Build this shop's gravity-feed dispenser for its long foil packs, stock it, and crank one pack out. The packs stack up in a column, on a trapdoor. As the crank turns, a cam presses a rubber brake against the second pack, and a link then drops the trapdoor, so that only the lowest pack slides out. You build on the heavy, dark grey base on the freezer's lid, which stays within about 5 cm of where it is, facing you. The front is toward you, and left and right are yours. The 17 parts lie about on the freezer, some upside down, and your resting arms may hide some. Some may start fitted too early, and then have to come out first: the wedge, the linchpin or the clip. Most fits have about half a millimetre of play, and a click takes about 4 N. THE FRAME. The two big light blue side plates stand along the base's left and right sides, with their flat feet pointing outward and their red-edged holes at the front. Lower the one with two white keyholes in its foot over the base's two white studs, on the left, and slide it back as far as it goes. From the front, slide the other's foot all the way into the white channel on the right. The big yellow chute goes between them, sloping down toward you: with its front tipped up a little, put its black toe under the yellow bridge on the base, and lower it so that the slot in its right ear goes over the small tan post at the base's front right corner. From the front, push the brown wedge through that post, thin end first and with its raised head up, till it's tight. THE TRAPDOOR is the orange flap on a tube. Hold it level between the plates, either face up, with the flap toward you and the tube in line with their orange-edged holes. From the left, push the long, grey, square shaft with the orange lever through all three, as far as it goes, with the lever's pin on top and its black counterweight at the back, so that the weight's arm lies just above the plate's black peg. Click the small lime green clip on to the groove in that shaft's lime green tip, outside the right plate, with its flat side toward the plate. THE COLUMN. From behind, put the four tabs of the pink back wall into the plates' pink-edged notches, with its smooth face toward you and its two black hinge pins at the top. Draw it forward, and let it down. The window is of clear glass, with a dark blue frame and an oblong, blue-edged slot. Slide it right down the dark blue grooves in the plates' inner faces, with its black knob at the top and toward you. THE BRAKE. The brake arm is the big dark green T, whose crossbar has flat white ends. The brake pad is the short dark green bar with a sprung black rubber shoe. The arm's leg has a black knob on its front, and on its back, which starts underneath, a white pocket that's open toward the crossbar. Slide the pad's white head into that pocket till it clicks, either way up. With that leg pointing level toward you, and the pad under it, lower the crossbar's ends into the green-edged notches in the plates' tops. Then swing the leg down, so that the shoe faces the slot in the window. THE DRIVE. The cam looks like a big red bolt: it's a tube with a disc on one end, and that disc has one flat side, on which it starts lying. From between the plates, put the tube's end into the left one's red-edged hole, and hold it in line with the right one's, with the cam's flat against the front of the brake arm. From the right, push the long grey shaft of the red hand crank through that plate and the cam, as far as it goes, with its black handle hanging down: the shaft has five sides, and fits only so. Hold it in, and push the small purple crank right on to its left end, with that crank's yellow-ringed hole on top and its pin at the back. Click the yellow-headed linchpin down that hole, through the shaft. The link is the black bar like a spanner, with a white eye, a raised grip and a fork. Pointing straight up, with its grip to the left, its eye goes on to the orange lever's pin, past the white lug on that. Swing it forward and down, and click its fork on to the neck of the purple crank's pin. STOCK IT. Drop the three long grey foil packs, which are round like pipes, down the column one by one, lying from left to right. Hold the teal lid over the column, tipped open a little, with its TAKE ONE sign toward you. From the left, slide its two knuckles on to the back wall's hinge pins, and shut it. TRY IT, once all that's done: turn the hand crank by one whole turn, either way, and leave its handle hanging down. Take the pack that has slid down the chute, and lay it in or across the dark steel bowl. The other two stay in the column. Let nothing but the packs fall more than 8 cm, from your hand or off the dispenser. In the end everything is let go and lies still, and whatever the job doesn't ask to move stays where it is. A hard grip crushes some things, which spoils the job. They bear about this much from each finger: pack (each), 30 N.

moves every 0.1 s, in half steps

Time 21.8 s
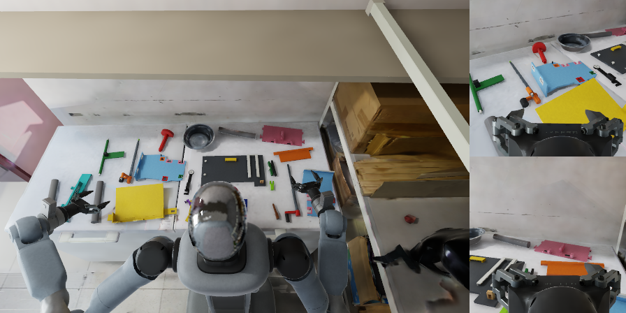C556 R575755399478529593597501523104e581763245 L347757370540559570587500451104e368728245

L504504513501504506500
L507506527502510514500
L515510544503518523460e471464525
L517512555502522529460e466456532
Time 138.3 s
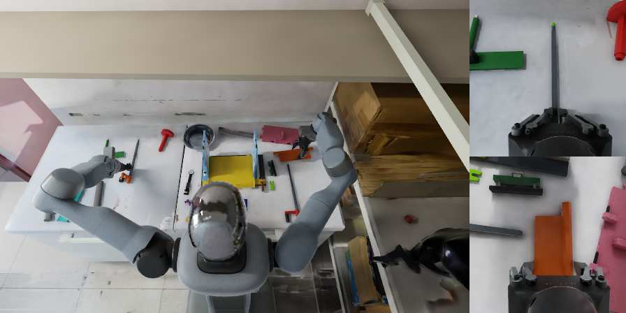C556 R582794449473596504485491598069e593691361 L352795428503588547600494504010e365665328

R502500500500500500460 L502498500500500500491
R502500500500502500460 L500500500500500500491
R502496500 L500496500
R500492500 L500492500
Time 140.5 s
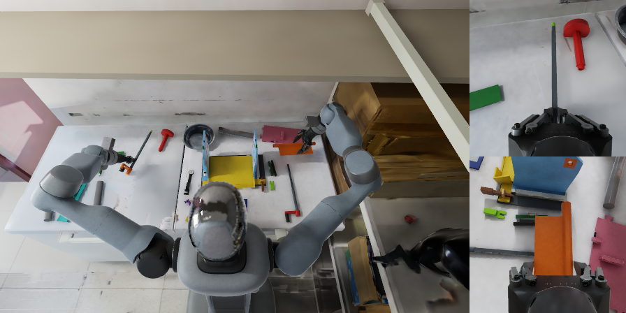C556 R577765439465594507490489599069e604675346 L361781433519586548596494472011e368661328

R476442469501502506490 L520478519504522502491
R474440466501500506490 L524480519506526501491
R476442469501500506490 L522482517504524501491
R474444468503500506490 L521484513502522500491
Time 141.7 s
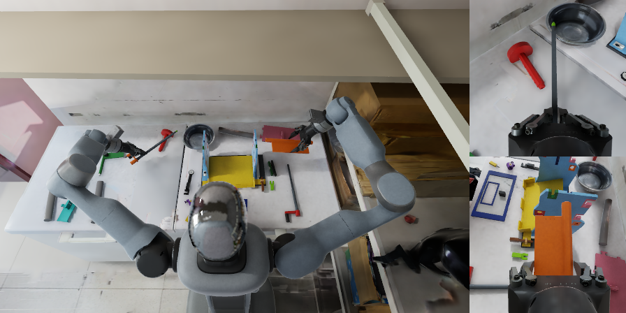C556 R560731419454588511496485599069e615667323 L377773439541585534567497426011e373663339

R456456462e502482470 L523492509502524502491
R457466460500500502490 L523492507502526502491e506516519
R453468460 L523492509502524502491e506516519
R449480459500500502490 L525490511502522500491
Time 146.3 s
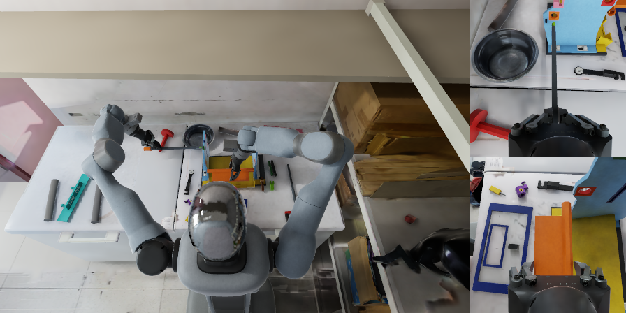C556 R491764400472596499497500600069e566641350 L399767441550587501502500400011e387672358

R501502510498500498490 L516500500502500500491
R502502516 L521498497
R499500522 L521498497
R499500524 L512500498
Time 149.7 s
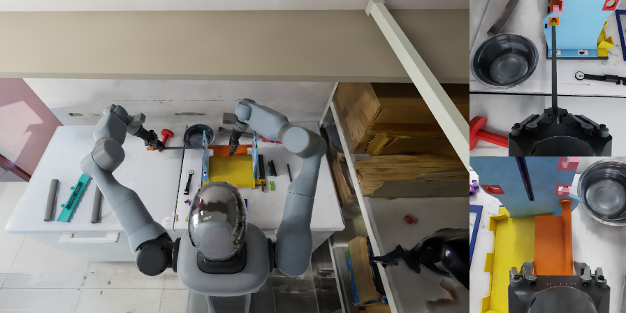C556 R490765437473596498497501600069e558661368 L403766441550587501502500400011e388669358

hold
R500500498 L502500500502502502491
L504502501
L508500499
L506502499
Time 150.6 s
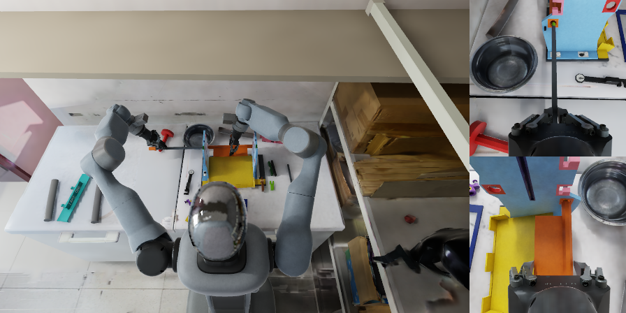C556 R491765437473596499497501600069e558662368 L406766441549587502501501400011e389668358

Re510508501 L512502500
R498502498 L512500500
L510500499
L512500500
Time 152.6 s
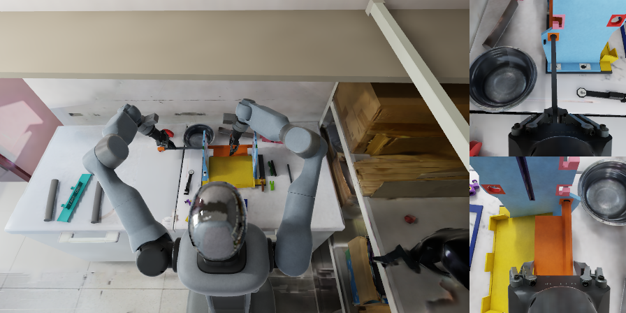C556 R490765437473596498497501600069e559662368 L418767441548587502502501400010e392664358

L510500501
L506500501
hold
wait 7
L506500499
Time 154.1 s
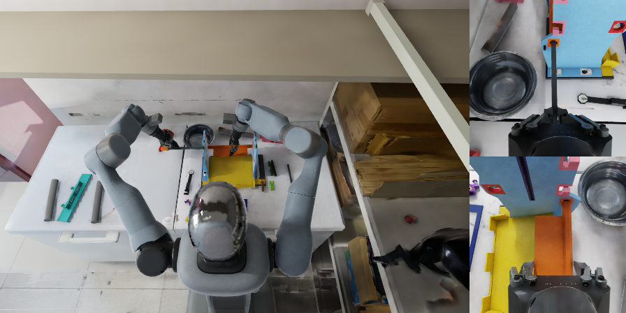C556 R490765437473596498497501600069e559662368 L423767441549587502501501400010e394663358

L518498498
L518498498
L518498500
L518500500
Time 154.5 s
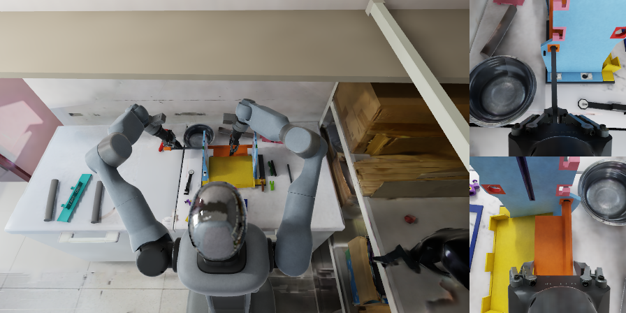C556 R490765437473596498497501600069e559662368 L426767441548587502501501400010e395662359

L518500500
L518498500
L520498499
L522498499
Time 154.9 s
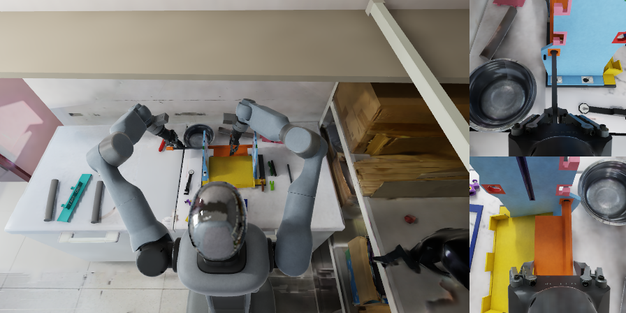C556 R491765437473596498497501600069e559662368 L429767442548588502502501400010e396661359

L524500499
L526500499
L526500499
L530498500
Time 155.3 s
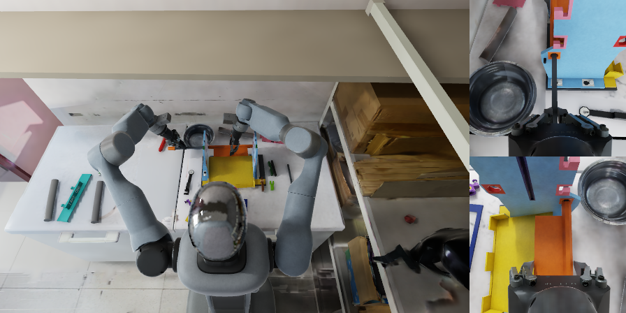C556 R491765437473596498497501600069e559662368 L431767442547588502502501400010e398660359

L534500498
L538500499
L528500500
L520500499
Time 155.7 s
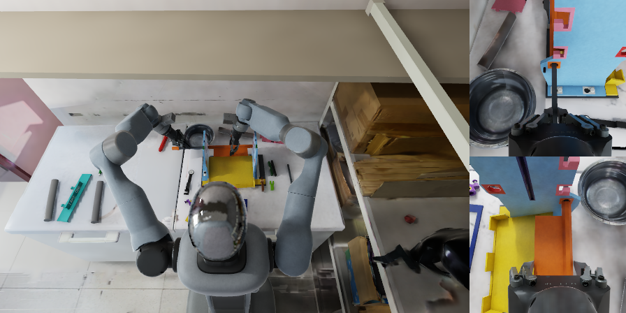C556 R491765437473596498497501600069e559662368 L437767442548588502502501400010e400659360

L522500499
L526500499
L524500499e498502500
L522500499e496502499
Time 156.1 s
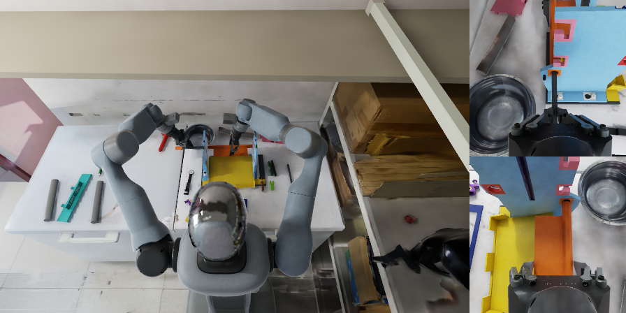C556 R491765437473596498497501600069e559662368 L442767442548588502501501400010e401659360

L520500499
L518500498
L520500499
L522500499
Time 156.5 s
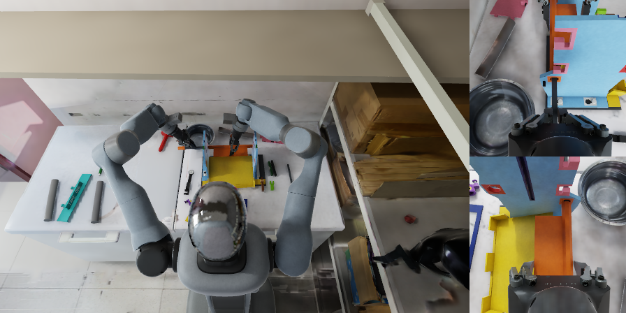C556 R491765437473596498497501600069e559662368 L445767442548588502502501400010e401659360

L522500499
L520500499
L516500498
L514500498
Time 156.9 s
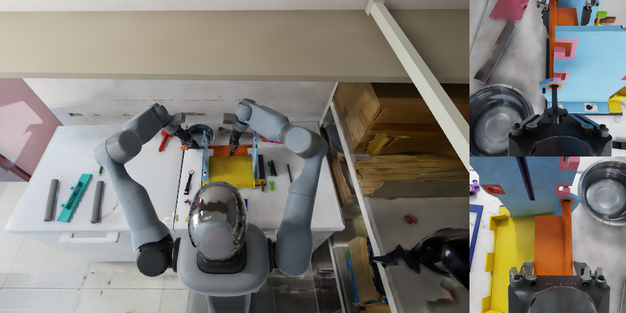C556 R491765437473596498497501600069e559662368 L449767442548588502502501400010e403659361

L514500498
L514500498
L514500498
L508500499
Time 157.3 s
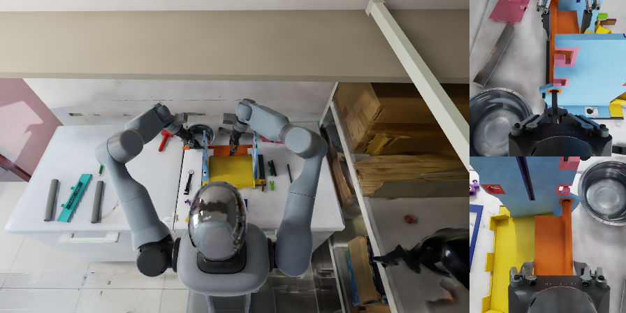C556 R491765437473596498497501600069e559662368 L451767442548588502502501400010e404658361

hold
hold
hold
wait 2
L500500498500500500514
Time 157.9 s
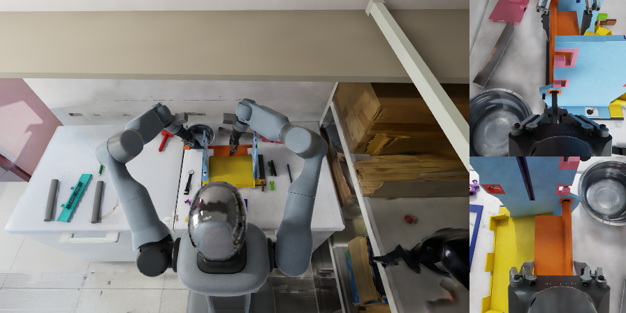C556 R491765437473596498497501600069e559662368 L451767442548587502502501400011e404658361

L500500500500500500512
L500500500500500500509
hold
hold
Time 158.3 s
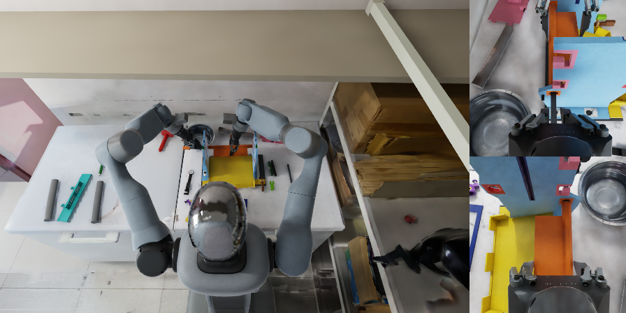C556 R491765437473596498497501600069e559662368 L452767442549587502501501400020e404658361

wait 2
L494496499
L492492499
L482472500
L470456498
L476454485500502500500
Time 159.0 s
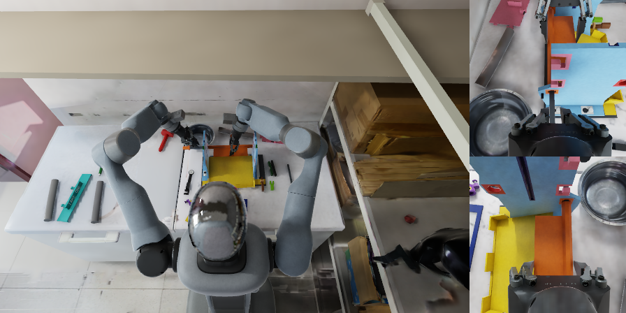C556 R491765437473596498497501600069e559662368 L449760441549587501501501400020e402656359

L486460466496504498500
R500500500502500500490 L476468453493506495480
R500502500504500501490 L458472452493504495480
R500502500506500501490 L453478458493502495489
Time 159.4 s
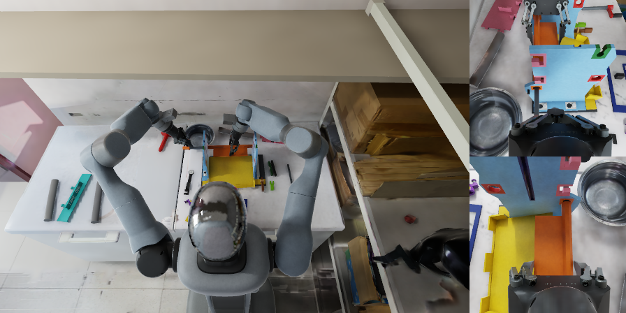C556 R490765437473596500497499600069e560662368 L443753432551586496497497400000e397653353

L447490473495500495500e457510476
R500502498506500499490 L433502486
R500502500506500499490 L434504494499498496500
R500502498506500499490 L438516510501496496500
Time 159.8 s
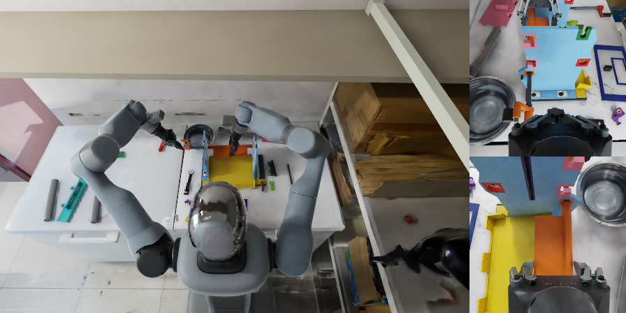C556 R490765437473596503497496600069e561661367 L431753429554584494497495400000e389656350

L436528526504494497500
R502502498504500501490 L440530525504494499500
R502502500506500501490 L463532534502496498500
L485532538502496498500
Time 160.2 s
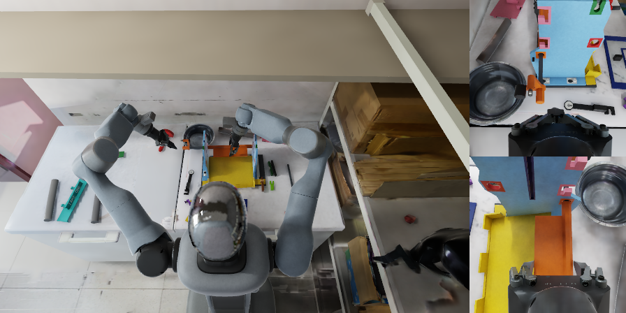C556 R490766437473596506497493600069e563661366 L422759435556583498500497400000e387662353

R502500500504500501490 L495530536
R500500500 L498522532504498499500
R500500500504500501490 L499518526
L498510514
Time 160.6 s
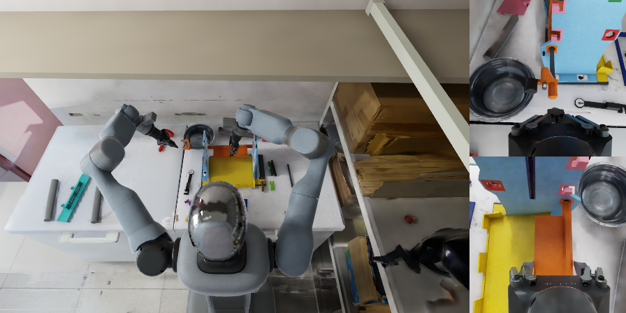C556 R490766437473596507497491600069e563660366 L421764441556583500501499400000e388667357

L507506505
L512506502
L514508500
L514510500
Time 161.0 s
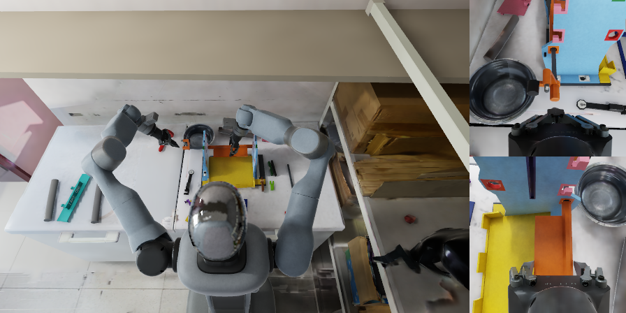C556 R490766437473596508497491600069e564660366 L423765442556583501501500400000e389668358

L514510498
L514508498
Re492492497 L512508498
Re492492497 L508506499
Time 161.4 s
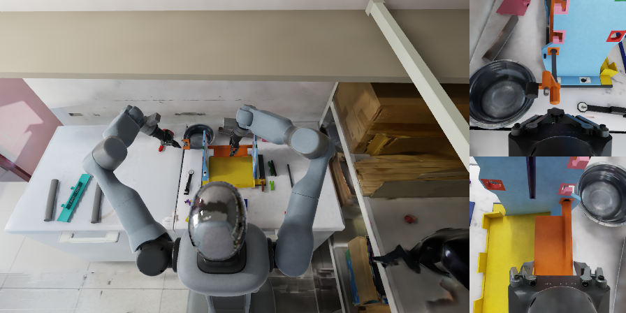C556 R491766437473596508497491600069e563660365 L425766442556583501501500400000e390668358

L504504499
hold
hold
L508502499
L514500500
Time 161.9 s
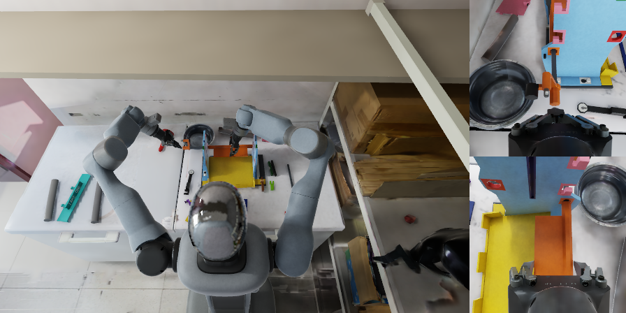C556 R490766437473596508497491600069e563659365 L426767441556583500501499400000e390668359

L520500499
L520498501
L524496501
L526496499
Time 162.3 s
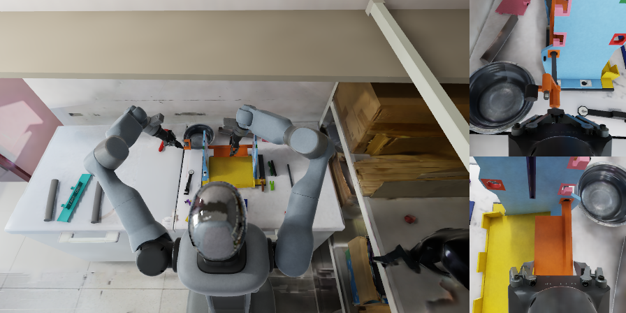C556 R491766437473596508497491600069e563659365 L429767441556583500502499400000e391667359

L528496500
L528496500
L528496500
L528496500
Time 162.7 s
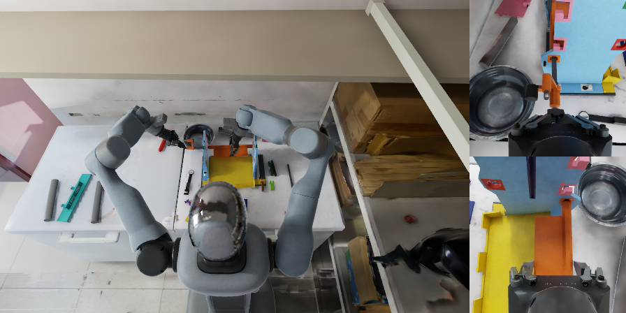C556 R491766437473596508497491600069e563659365 L432767442555583500502499400000e392666359

L528494500
L528494500
L528494500
L528496500
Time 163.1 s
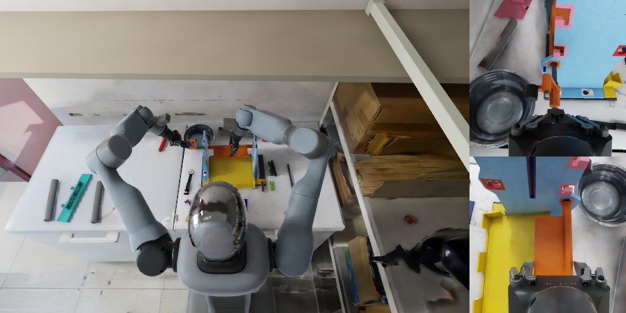C556 R491766437473596508497491600069e563659365 L436767442555583500502499400000e393665360

L528496500
L528494500
L528494500501500496500
L528494500
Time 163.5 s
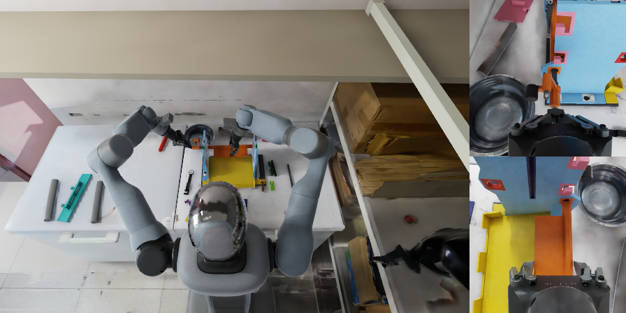C556 R491766437473596508497491600069e563659365 L439767442556583501502499400000e394665360

L528496500
L528496500
L530494500
L528496500
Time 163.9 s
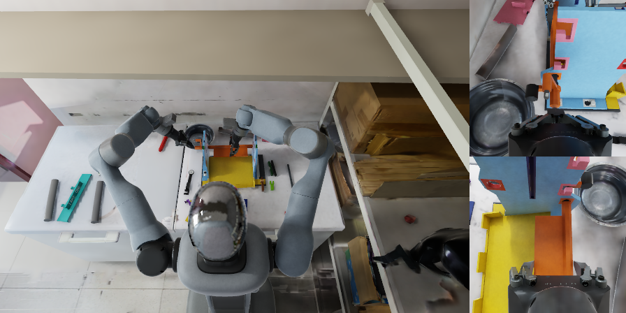C556 R490766437473596508497491600069e563659365 L443767442556583501503499400000e396664360

L524494499
R502498500 L522494499
L522494499
L526494499
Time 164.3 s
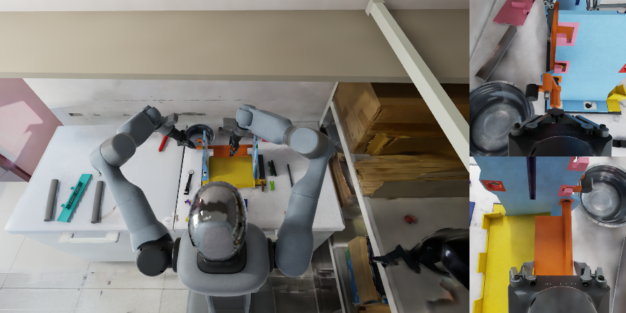C556 R490765437473596508497491600069e563659365 L445767442556583501503499400000e396664361

L524494499
L522494499e496502499
L518496498
L522496499
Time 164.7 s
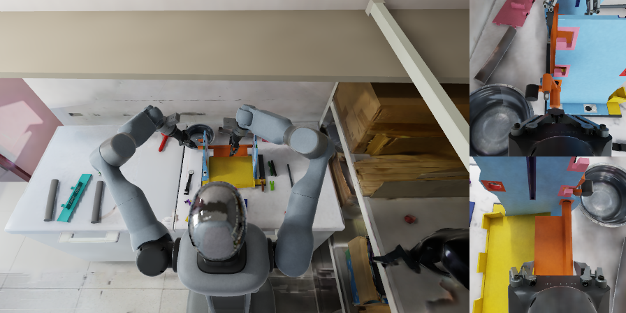C556 R490765437473596508497491600069e563659365 L447767442556583501503499400000e396664361

L524496499
L526494499
L531494498
L534494498
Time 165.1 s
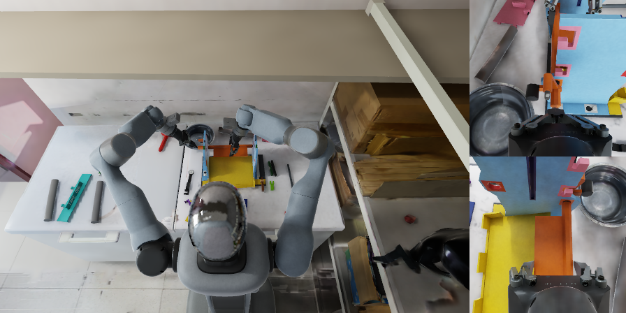C556 R490765437473596508497491600069e563659365 L447768442555583501504499400000e396664361

L500500500500500500500
L500500500
L504498501
L504498501
R500502500504500501490 L504500501
R500504500508500501490 L502500500
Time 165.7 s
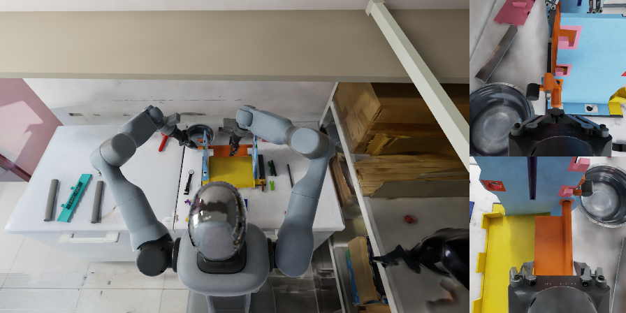C556 R490765437473596510497489599069e564659365 L447768443555583501504499400000e397664361

hold
hold
hold
hold
L506498499
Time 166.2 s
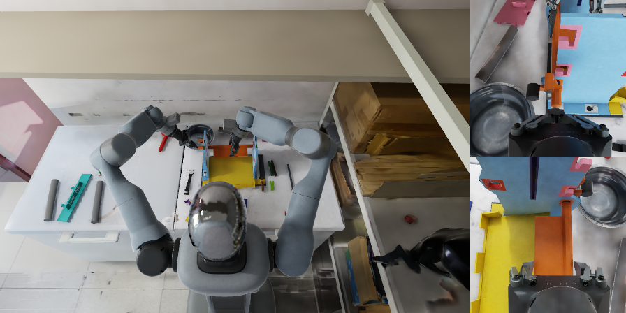C556 R490766437472595511497487599069e565659364 L447768443555583501503499400000e397664361

L512496498
L514496498
L518496498500502498500
L521494497
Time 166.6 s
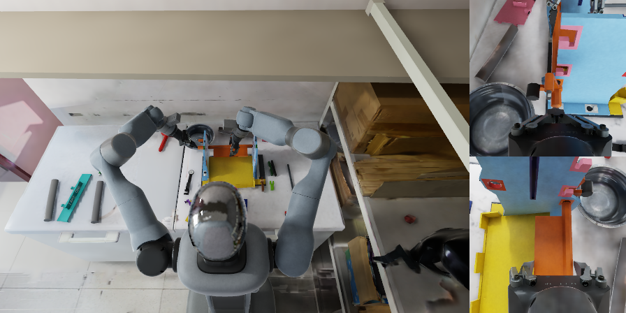C556 R490766437472595511497487599069e565659364 L447768443555584502504499400000e397664361

L525494497
L527494497501504496500
L531492496501504496500
L531492496501504494500
L533492494501504494500
L533492496501504494500
L500500500500500500500
hold
L504498499
L504498499
R500498500 L502500500
R500496500 L500500500
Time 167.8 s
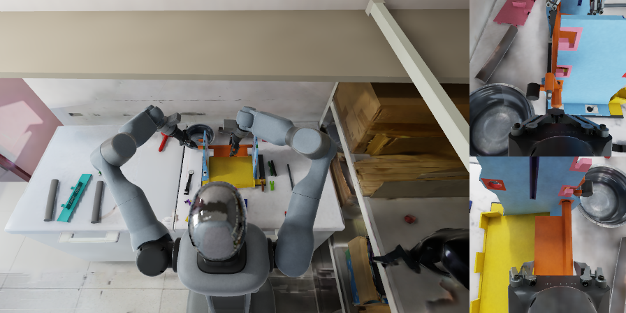C556 R490765437472595512497487599069e565659364 L447768443555584501503499400000e397664361

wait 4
L506498499
L510498499
L512498498500502498500
L514496498
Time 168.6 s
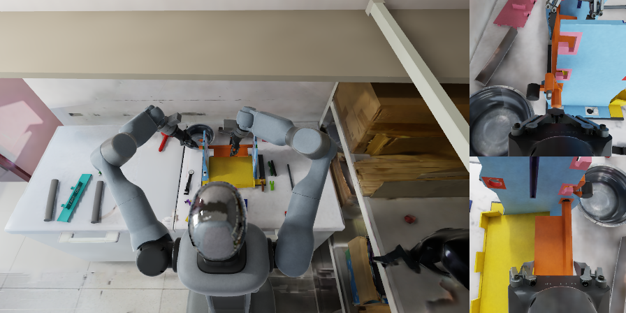C556 R491765437473596512497487599069e565658364 L448767443556583502503500400000e397664361

L512496498
L510498497
L512498498
L515496496500502498500
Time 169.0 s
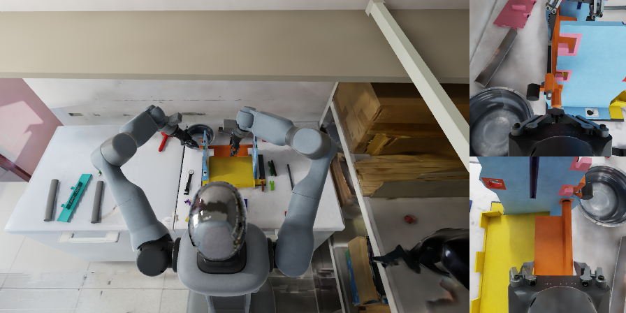C556 R491765437473596512497487599069e565658364 L449767443556583501503500400000e397664361

L519496496
L521496495
L519494496
L519494496
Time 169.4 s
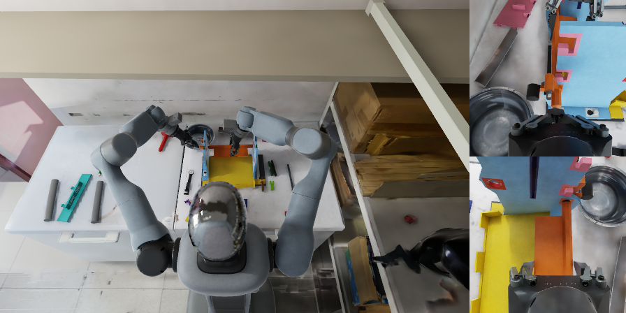C556 R491765437473596512497487599069e564658364 L449767443555583502503500400000e397664361

L519496496
L519496496
L519494496
L519494496
L519496496
L519496496
R500500500496500499490 L499486496
R502500500492500499490 L476476495
R502500500490500499490 L480480499
R504500502490502499490 L485492506
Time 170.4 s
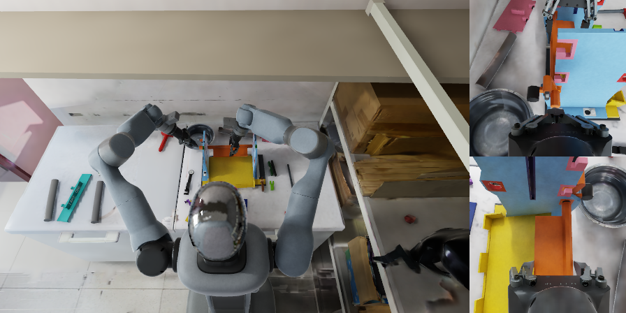C556 R490765437473596506497492600069e563659365 L448764442557582501502500400000e396663360

R504500502490502499490 L492500501
R504500501490502501490 L492502501
R506502503494500499514 L492500501
R506502503498500500512 L492500501
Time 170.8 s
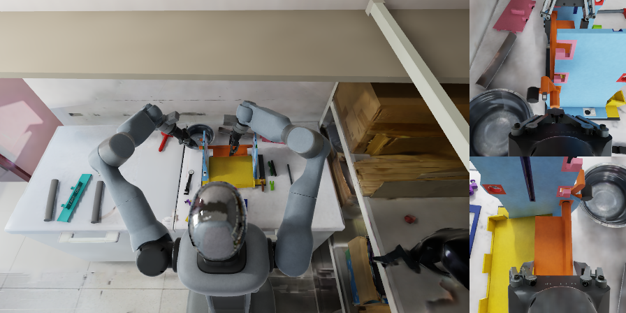C556 R490764437472596502497497600074e561661367 L448764442557582501502500400000e396663360

R506504501498502498510 L494502501
R508506499 L494500501
R508506499 L496500501
R506506499
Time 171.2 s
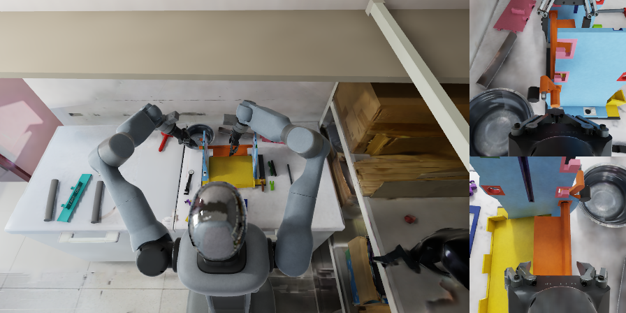C556 R490764437472596502497497600080e560660367 L447764442557582501502500400000e396663360

R506504499
R506492499
R508480499
R512458502
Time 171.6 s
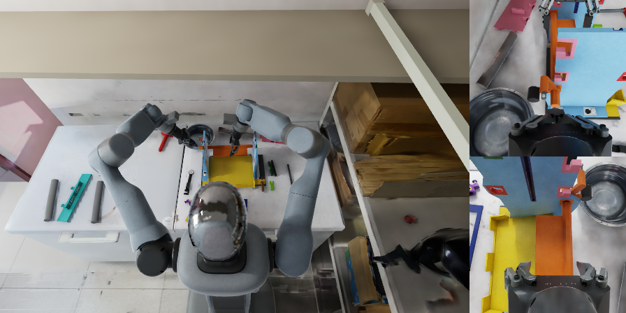C556 R491762436473596501497498600080e561659366 L447764442557582501502500400000e396663360

R518444502
R520440504e522482483
R520442503e522486485
R504468484501508506500
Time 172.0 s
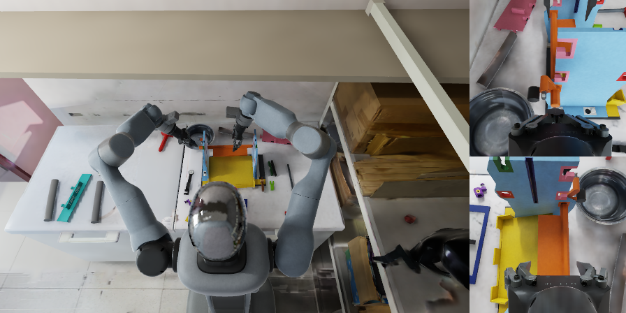C556 R494751436472596502499498600080e565656363 L447764442557582501502500400000e396663360

R496492469503516508500
R493512441501522508460
R491514426501526510460
R493510441499516508468e529472465
